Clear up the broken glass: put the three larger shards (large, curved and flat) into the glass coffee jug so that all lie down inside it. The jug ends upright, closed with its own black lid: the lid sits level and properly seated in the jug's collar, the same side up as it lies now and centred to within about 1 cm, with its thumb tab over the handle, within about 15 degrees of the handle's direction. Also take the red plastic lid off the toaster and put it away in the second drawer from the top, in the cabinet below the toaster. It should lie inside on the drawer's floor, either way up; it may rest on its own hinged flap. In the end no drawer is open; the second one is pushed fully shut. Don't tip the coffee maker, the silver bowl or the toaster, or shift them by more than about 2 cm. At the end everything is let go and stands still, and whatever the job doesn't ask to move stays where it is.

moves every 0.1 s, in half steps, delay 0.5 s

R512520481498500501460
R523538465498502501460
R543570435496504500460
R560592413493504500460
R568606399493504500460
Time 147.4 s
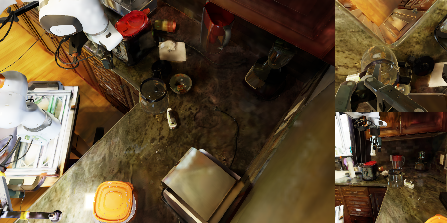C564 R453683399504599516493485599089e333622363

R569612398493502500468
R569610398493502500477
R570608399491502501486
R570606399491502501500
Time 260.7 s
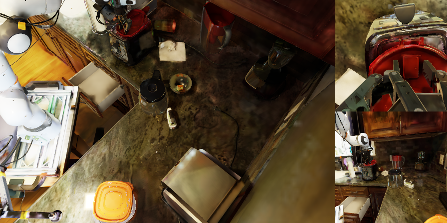C564 R450721479501600499430501571040e375630389

R498504497500500500463
R497506495500500500472
R496506493498500501478
R496506493498500501478
R496506493498500501478
R496506493
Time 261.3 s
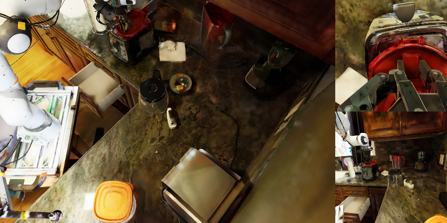C564 R450721479501600500430501571022e375630389

R496506493
R496506493
R496506493
R496506493
R496506493
R496506493
R496506493
R496506493
R496506493
R496506493
R496506493
R495476491502500496490
R494446490507500491490
R490398487516500484490
R484352481522500478490
R443354460520520479490
R403376439517540483490
R365426422513558490490
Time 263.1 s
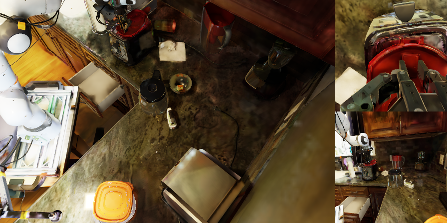C564 R450721480502600500430501571022e373629387

R345466413510566494490
R339492407509570495490
R341500406510572497490
R344500407510574497490
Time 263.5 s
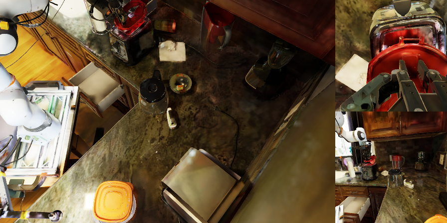C564 R447704478512599507435502576022e363625380

R345498409511574496490
R348516418510574497490
R350536425509574499490
R370572447507562508490
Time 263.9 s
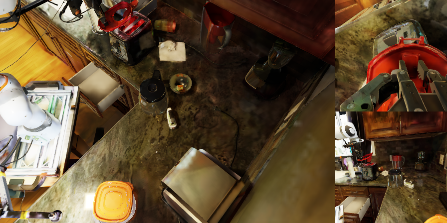C564 R425703467517598504464502593022e344622368

R392598467505550513490
R418618491506540517490
R433630512507536519490
R438636525508534521490
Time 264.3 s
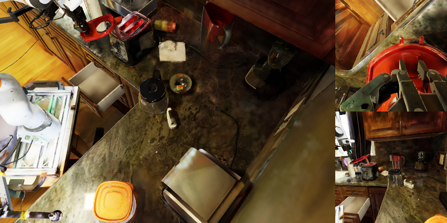C564 R404707458520598501501499600022e327624358

R439638534509532523490
R439640539509530523490
R440640540507530524490
R438640544508532525490
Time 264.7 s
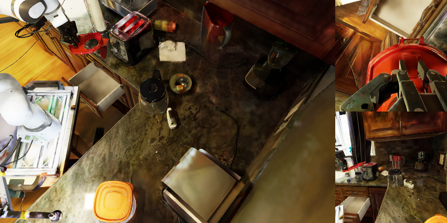C564 R390725453514599498524499597022e321626356

R436640548507532526490
R428638555501522521490
R422636561493512516490
R416634569490504511490
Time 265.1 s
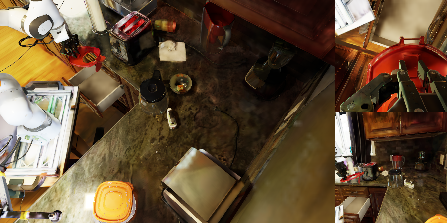C564 R381747455506600499539498592022e329623364

R409632578488502512490
R409632585488502514490
R412636586486502511490
R424644583484502508490
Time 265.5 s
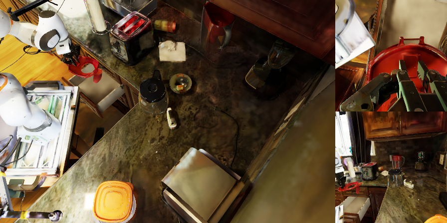C564 R372769458501600499549501587022e346623378

R433650580481500504490
R475656571486492499490
R513662564490484495490
R551642554495480491490
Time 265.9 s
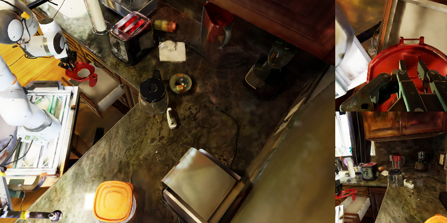C564 R358787464498600493547507588022e366632396

R568618548500480493490
R565580543503486493490
R556552539506488494490
R542524535504490495490
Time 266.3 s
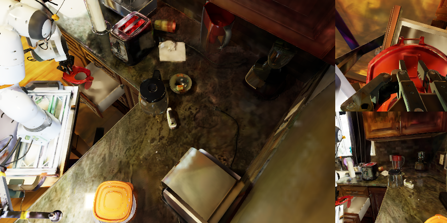C564 R348808471496599486542514590022e375648416

R530508531503492493490
R525500529501494495490
R524496525501496495490
R525498522501496495490
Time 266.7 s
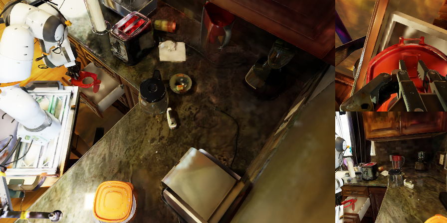C564 R354823473498599486536514592022e378660426

R527498521501498495490
R522498517
R516498511
R508498505
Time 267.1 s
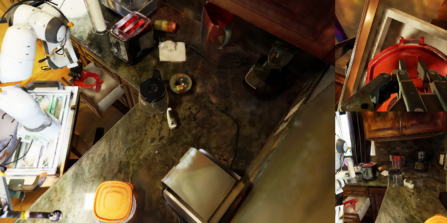C564 R354825474499599487534513593022e378662427

hold
R500500496
R500500496
R500500496
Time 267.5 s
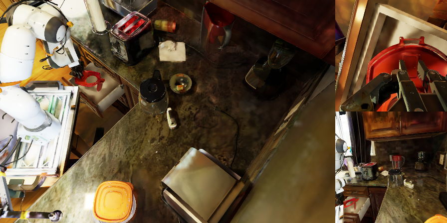C564 R357824477501599488533511594022e378662427

hold
hold
hold
hold
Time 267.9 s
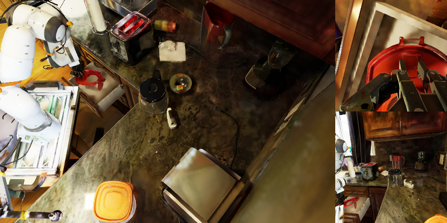C564 R358824477501599488533511594022e377662428

R497514499
R496528500
R494552501
R490570503
R503572501
R514568496507502503490
R532558490509502504490
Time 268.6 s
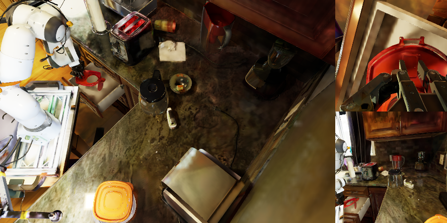C564 R358825476502599487533512594022e377663428

R543548486509502504490
R540546485509502504490
R528552488510502505490
R510562494511502507490
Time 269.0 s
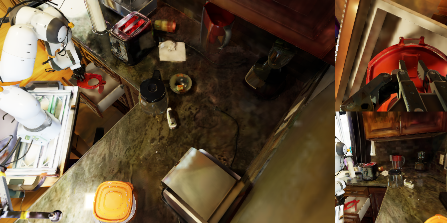C564 R358834475502599485533514593022e377668431

R500570500511502507490
R493566504510502508490
R489558509509500507490
R490544511508500505490
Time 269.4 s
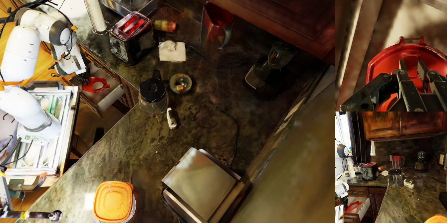C564 R366840471502599486534512593022e378674433

R491532512509500504490
R493518511508500502490
R493510509507500503490
R492504507507500503490
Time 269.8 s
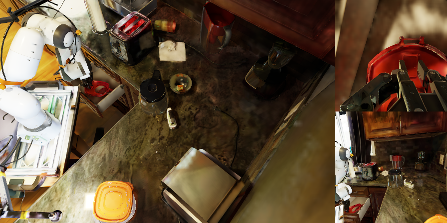C564 R367848470499599488534511593022e379680435

R491502505507500503490
R491502505507500503490
R490502503
R494502501
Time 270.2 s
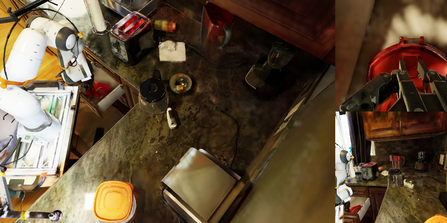C564 R367852471499599490534510594022e379684436

R495502499
hold
hold
hold
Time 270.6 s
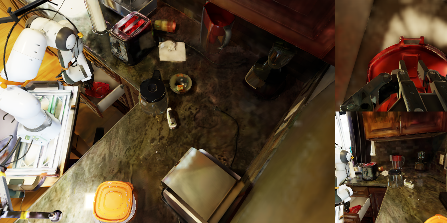C564 R367852471498600491533509594022e379685436

hold
hold
R500498500499500498514
R500498500499500498511
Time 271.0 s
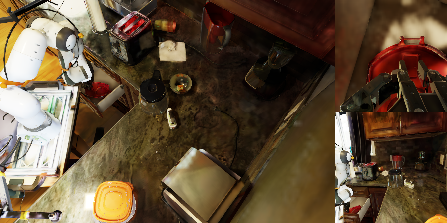C564 R366852471497600493534508594022e380685436

R502498499499500498511
hold
hold
hold
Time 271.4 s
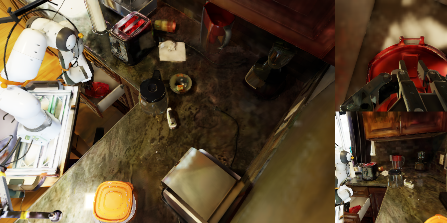C564 R366852471497600493534508594022e379685436

hold
hold
hold
hold
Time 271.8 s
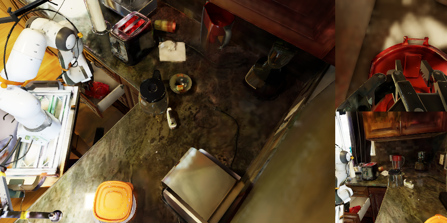C564 R366852471498600493534508594033e379685437

hold
R497470502
R492442502
R473400505492484502500
R454366502484468505500
R435346497476444507500
R428340492470428509500
R417360471468418512500
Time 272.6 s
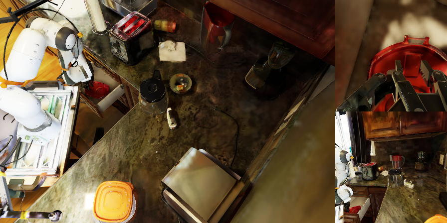C564 R366851472498600493534507594033e379682436

R409382457468414517500
R398414435468412521500
R394438421471410525500
R391454412470410527500
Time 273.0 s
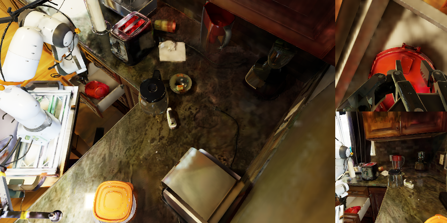C564 R358833476500599485513515598033e380671431

R392460409470410527500
R415498425471416525500
R436536443473420521500
R465570469477436516500
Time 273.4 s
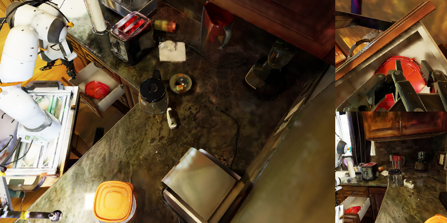C564 R344818469504595470469529591033e377662427

R487592489481450511500
R500588504486466508500
R503576512490476506500
R500550516492486507500
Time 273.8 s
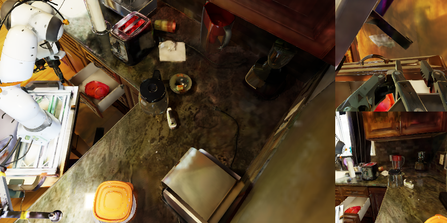C564 R330815457510591460432536564033e374662429

R498530515496490505500
R498516515498494504500
R498510513498494504500
R497508511498496504500
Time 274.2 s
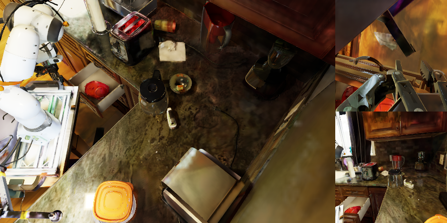C564 R329825454516588456420538546033e371669434

R496508509498496504500
R495508508
R495506503
R496504500
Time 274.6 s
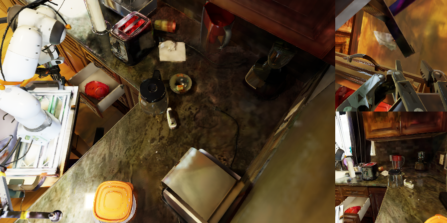C564 R330828454517588456418537544033e371673436

R497502499
R497498499
R497496499
R499496498
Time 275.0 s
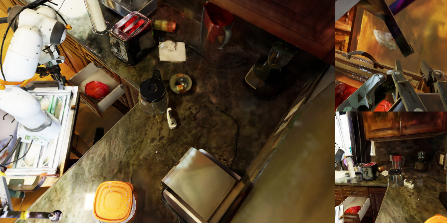C564 R330829456517588456417537542033e371674436

R499496498
hold
hold
hold
